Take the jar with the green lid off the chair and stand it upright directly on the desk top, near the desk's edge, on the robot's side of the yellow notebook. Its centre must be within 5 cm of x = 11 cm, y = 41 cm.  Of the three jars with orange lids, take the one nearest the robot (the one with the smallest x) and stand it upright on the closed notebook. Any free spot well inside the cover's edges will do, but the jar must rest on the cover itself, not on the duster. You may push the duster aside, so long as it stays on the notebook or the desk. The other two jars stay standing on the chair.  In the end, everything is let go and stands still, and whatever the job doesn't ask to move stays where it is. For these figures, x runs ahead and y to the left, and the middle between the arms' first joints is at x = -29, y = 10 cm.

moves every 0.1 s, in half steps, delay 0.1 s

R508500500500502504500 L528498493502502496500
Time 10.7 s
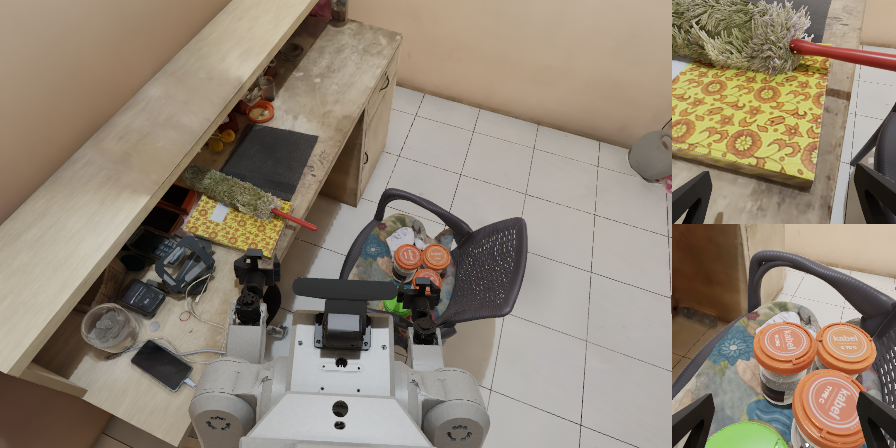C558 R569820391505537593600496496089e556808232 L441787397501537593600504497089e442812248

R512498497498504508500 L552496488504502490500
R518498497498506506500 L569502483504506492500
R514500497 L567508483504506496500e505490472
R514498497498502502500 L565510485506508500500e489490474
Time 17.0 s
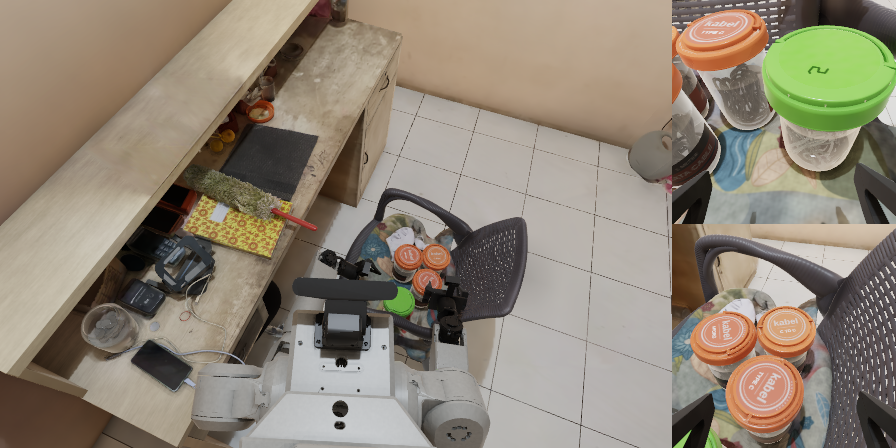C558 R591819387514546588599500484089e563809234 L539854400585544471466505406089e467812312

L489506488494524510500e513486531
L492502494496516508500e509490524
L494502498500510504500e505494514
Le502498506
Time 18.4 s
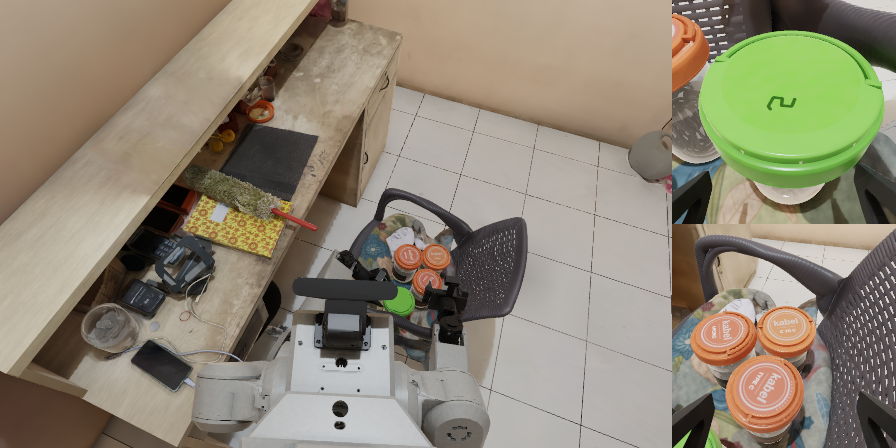C558 R591819387514546588599500484089e563809234 L549861389575546453448499415089e469810317

L511522487500500500500e474502509
L517514487e467502514
L508516490
L498512504
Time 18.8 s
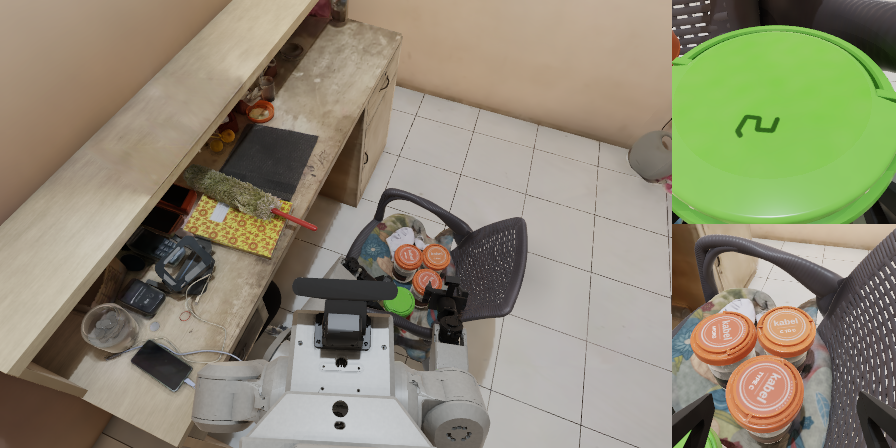C558 R591819387514546588599500484089e563809234 L553864386575546453447500415089e466810318

L504508498e473500515
L510506494e469498517
L500510496
L494512504
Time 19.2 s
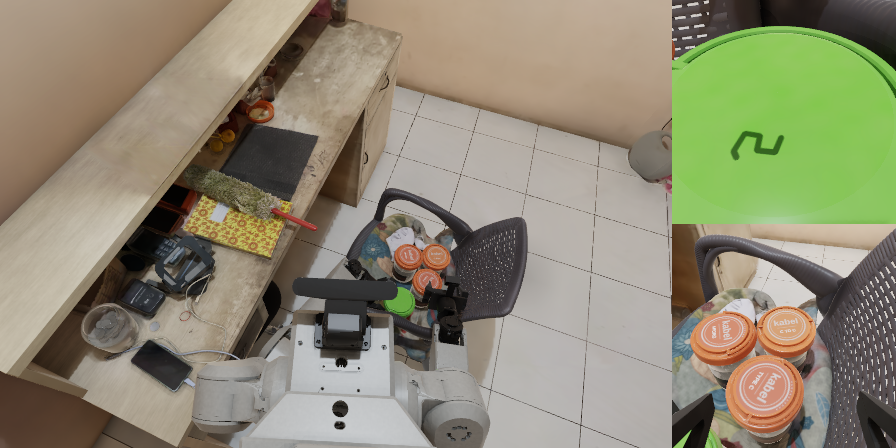C558 R591819387514546588599500484089e563809234 L556864385576545453447500415089e463810319

L498508500
L500504500e488498511
Le486498511
L494502504
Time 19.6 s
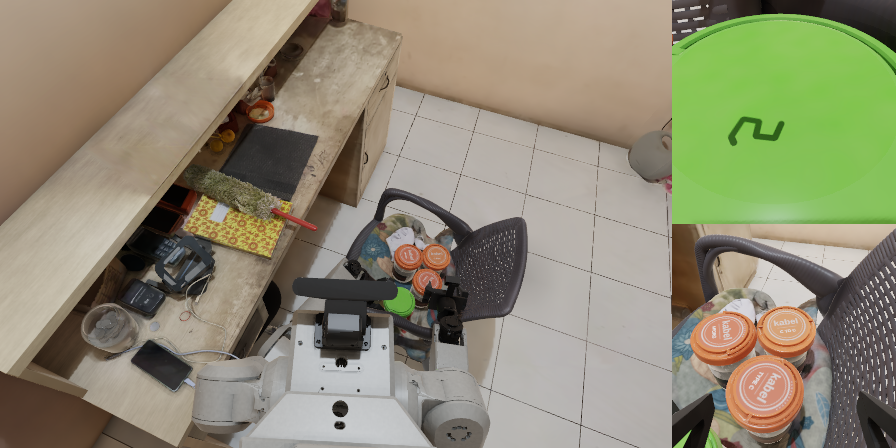C558 R591819387514546588599500484089e563809234 L556865385576546453448500415089e462810320

L492502504
L494502502
L496502500
hold
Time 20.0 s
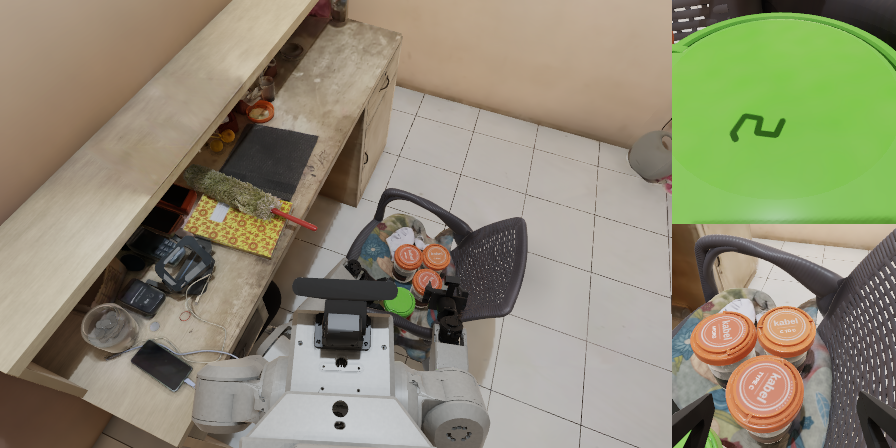C558 R591819387514546588599500484089e563809234 L555866385576546453448500415089e461810321

hold
hold
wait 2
L500500500500502500494
L500500500500502500494
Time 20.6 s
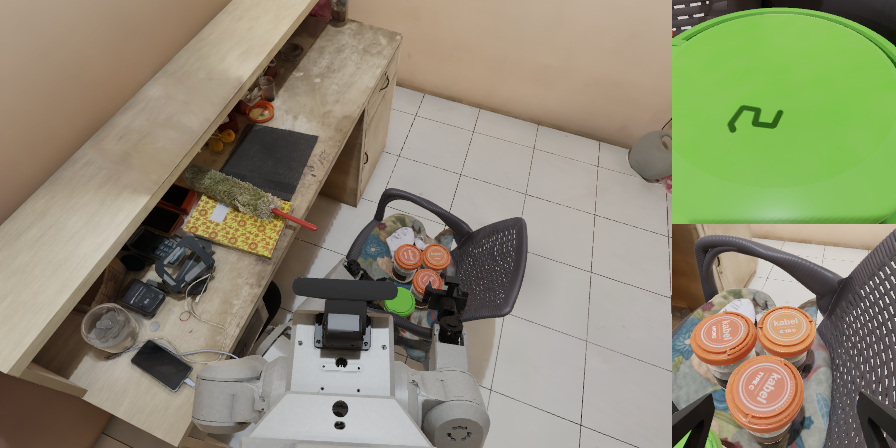C558 R591819387514546588599500484089e563809234 L555866385575546454448499415088e461810321

L500498502500500500488
L502500500500500500488
L502500500500500500494
L500500500500500500494
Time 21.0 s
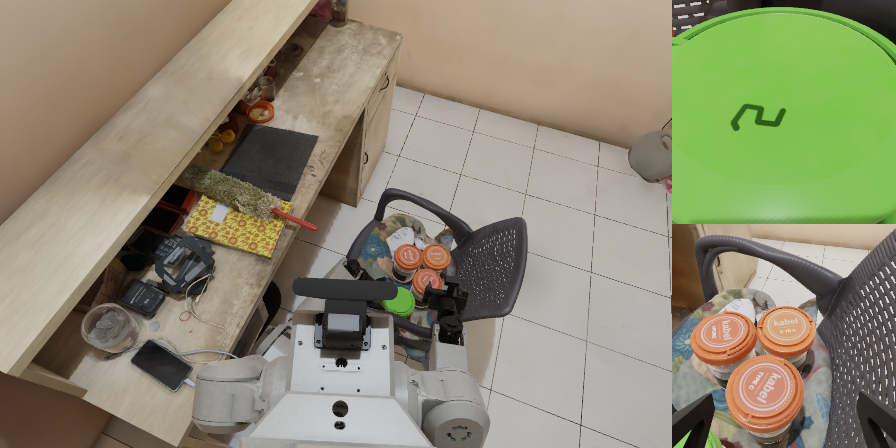C558 R591819387514546588599500484089e563809234 L555866385575546453448499415084e461810321

L497474512500498500494
L491450524500496500504
L482420545502492500500
L481398567504486498500e455492528
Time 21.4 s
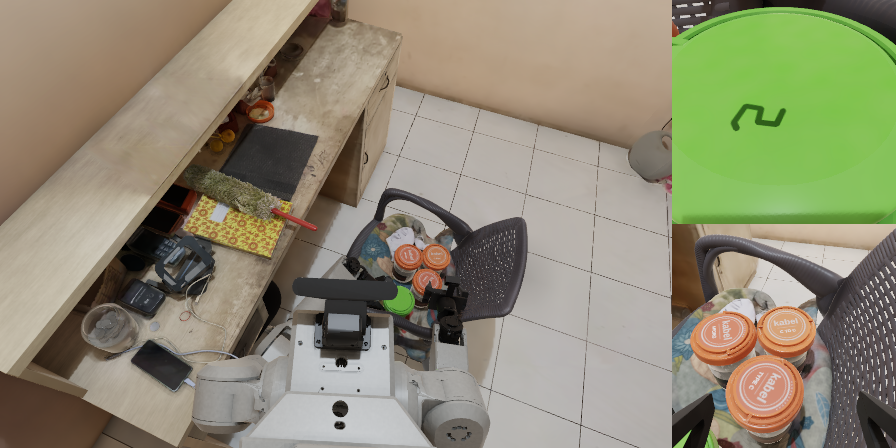C558 R591819387514546588599500484089e563809234 L553862387575548454449497414084e459810322

L481402569504484498500e453490534
L477416569504486500500
L486452543502490500500
L501476514
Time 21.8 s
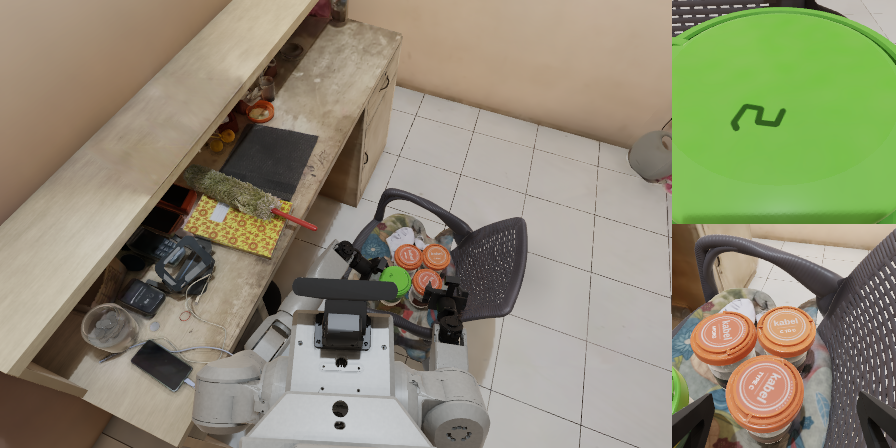C558 R591819387514546588599500484089e563809234 L548846401579549463459498409084e453809326

L508488498
L508490496
L506490498
L506492500
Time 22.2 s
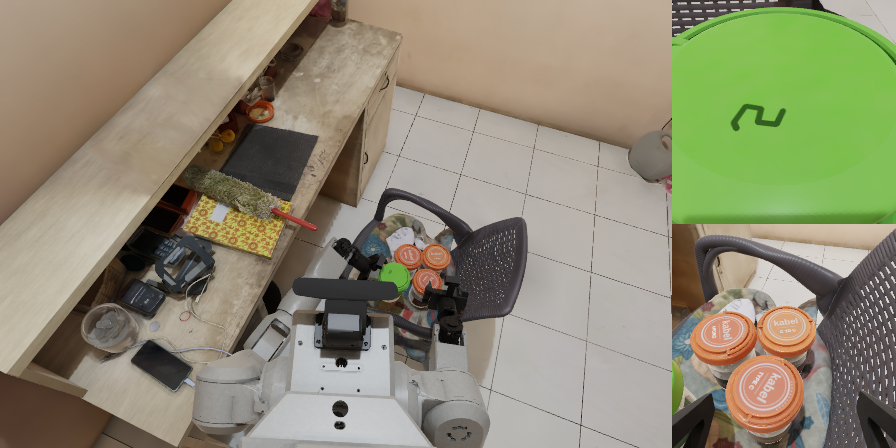C558 R591819387514546588599500484089e563809234 L548846400579549463459498409084e452809326

L504492502
L504494500
L502496502
L502498502
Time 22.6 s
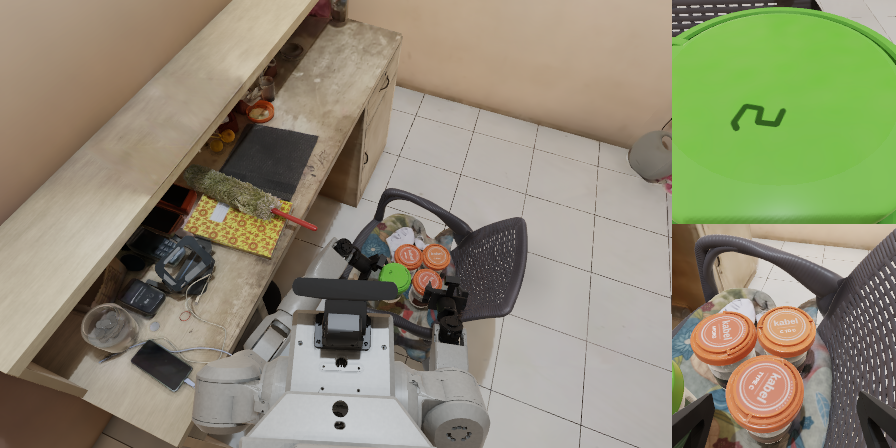C558 R591819387514546588599500484089e563809234 L549845400579549463458498409084e452809326

hold
hold
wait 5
L506472510500496500500
L513446517500490500500
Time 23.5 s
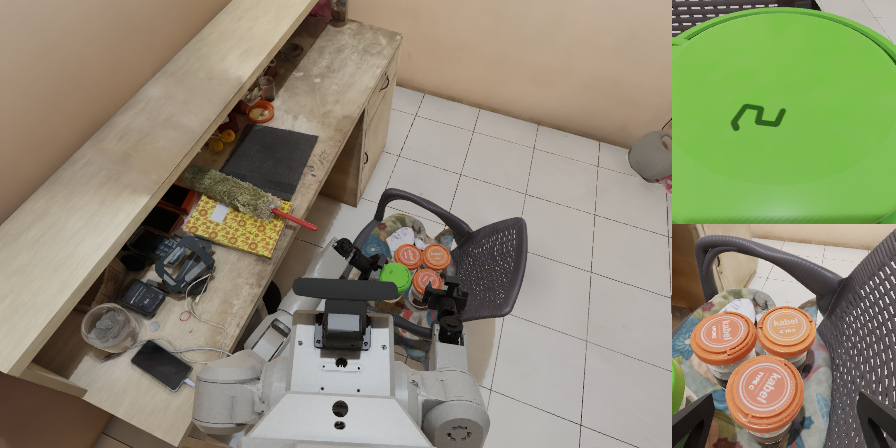C558 R591819387514546588599500484089e563809234 L549845400579549463459497409084e453808326

L519424523502486500500
L519418527504482502500
L517424523504482502500e492498506
L511450514504490502500e490498506
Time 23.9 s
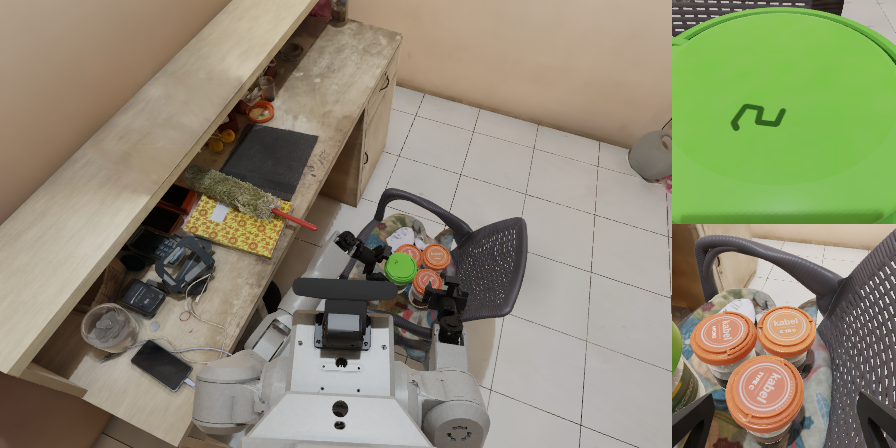C558 R591819387514546588599500484089e563809234 L553832404582550471469497405084e453808327

R498500500 L507450514504488502500
L505446516502482506500
R498500500498502500500 L511432516502478504500
L507448512502486502500
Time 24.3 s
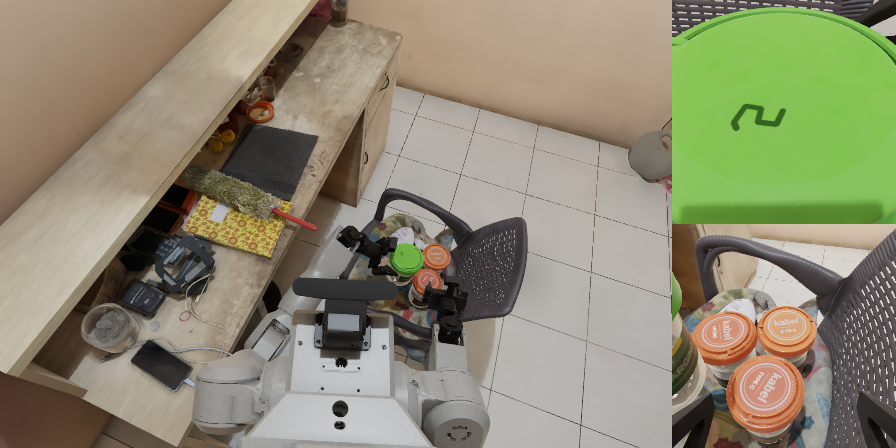C558 R591819387515546588599500484089e562809234 L556819408583552482481497402084e453808327

R496502500e508500500 L511446512502484502500
R496502500496502500500e508500500 L513440513502478504500
R496502498 L515428515504474504500
R500502498496504500500 L515420513502470500500
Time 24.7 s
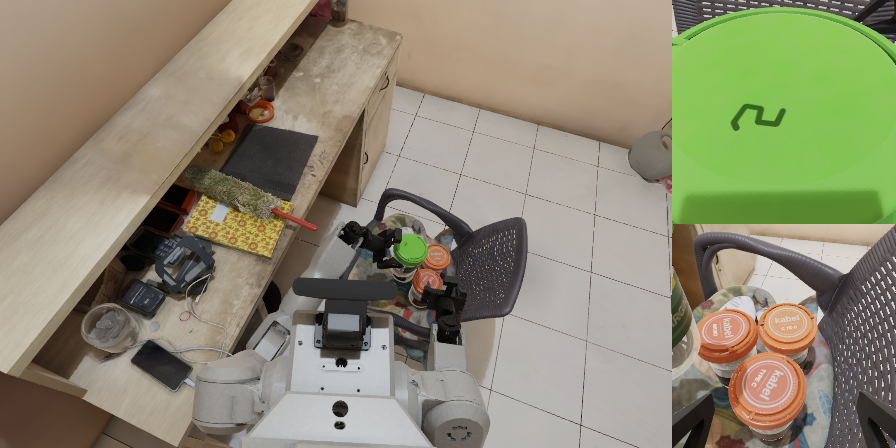C558 R590819387515547587598500483089e562809234 L557810410583555493493497400084e455808326

R496502500496504500500 L511422514502466500500e521504485
R496502500 L506448506502476498500e511504487
R494502502496502502500 L494462500502478496500
R494504500494504502500 L484464505502468496500
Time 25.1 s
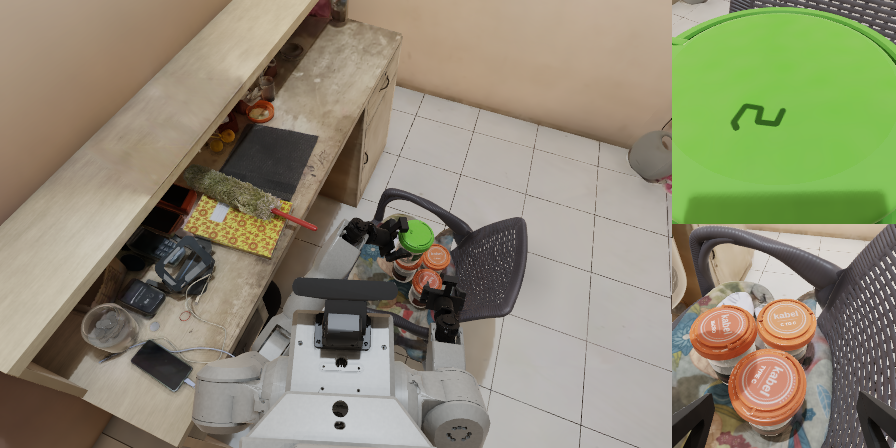C558 R589820387516550585598500481089e561809235 L559797413583554510513499401084e458809324

R492506500494506500500 L466460498506462490500
R490506500494506500500e494504508 L455470482505464488500
R492510500492506502500e500504508 L439490471501468488500
R494508500494504502500 L430498467502472492500
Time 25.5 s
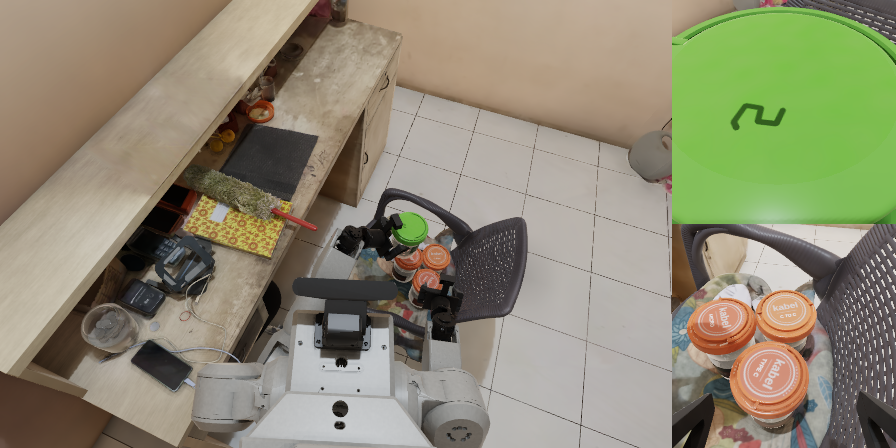C558 R588822387519553582597500478089e559810236 L553789414581548532537500407084e462813312

R494506500494504500500 L430500465504476492500
R494510498494504500500 L432498465504480496500
R492512500494504502500 L430494465504482496500
R492512500494504502500 L430496463504482498500
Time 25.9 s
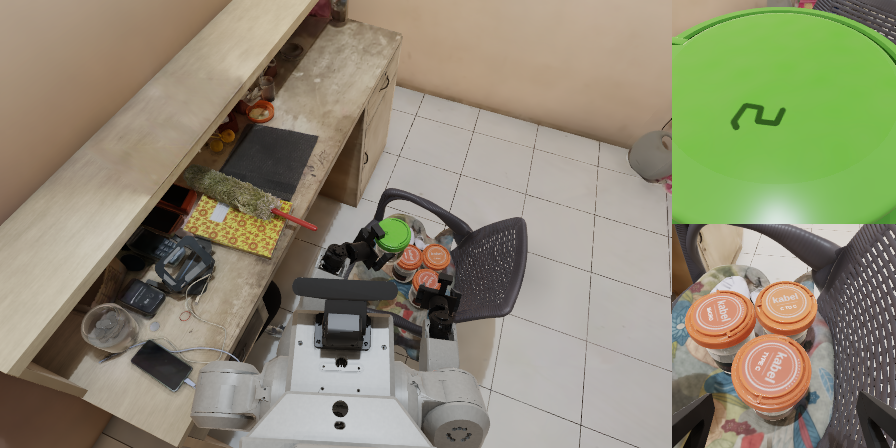C558 R587823386520556580597500476089e559810237 L540789407578544545551498414084e461816294

R496510500e510500504 L449502474504488500500
R496510500496502500500e516500501 L449504472502490500500
R498508500e514500501 L465502486502494500500e477504473
R500512498496502500500 L453492478504492500500
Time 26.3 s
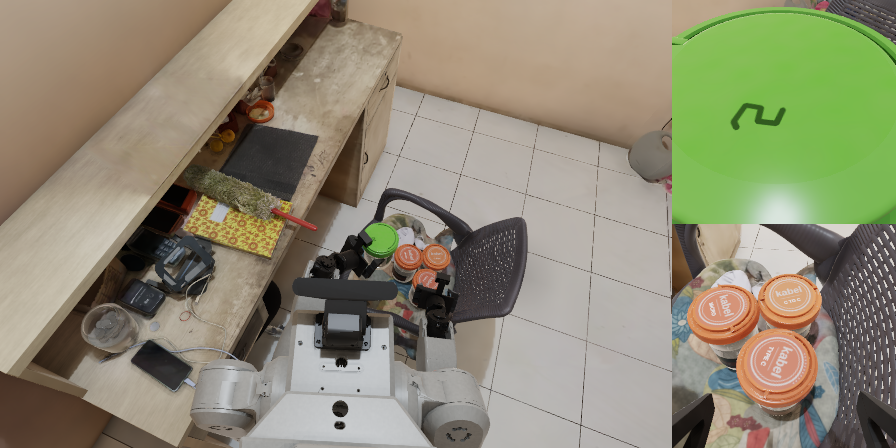C558 R586824386521558578597500474089e558811238 L529787402574542553559498419084e459818283

R494516498494504500500 L441498471504490502500
R494514500494504500500 L451494472504492500500
R492512500496502502500e510502504 L447502470502492500500
R494516500494502502500e516500503 L443500469502492502500
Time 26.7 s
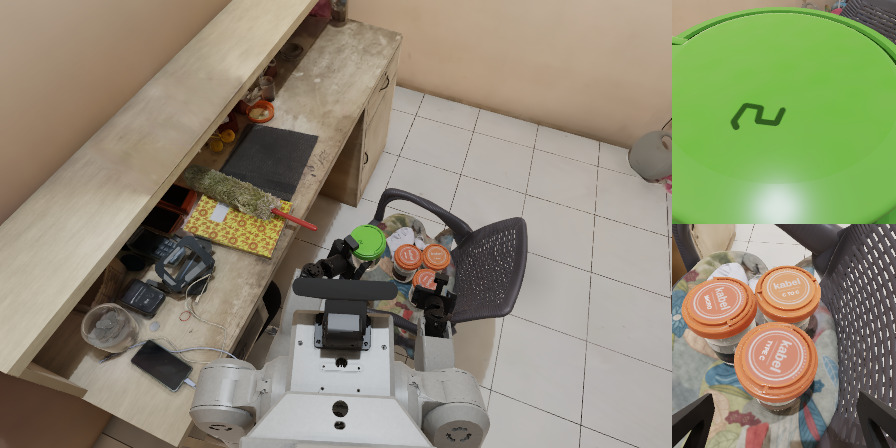C558 R584827386522561576596500472089e558811239 L520787397571541557563498422084e455818275

R494520498494500500500 L430488463504490500500
R500516498 L447490474504492502500e490496454
R496514500496502500500 L451496472502494502500
R496518498494502502500 L445494468502496500500
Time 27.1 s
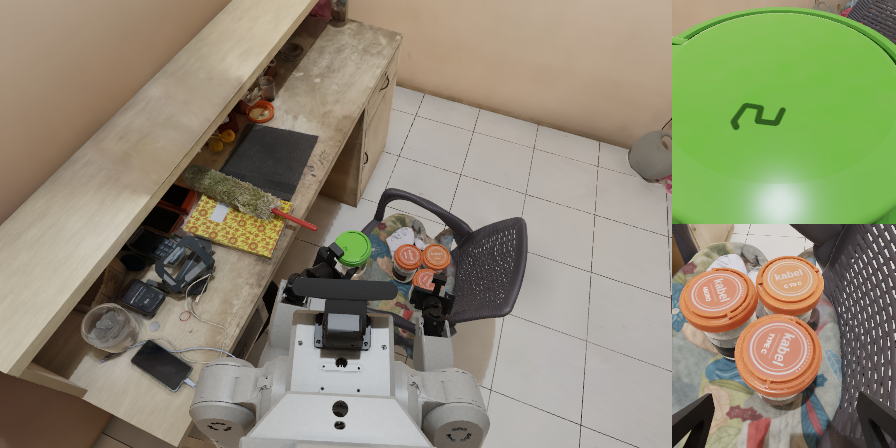C558 R584829386522563575596499472089e560811239 L509786393568541561567499426084e452817267

R494520498494502502500e516500503 L432484463504494500500
R494514500e526498501 L449492476502494502500
R498514500 L453494476500496502500
R502516500496500498500 L443490473502496500500
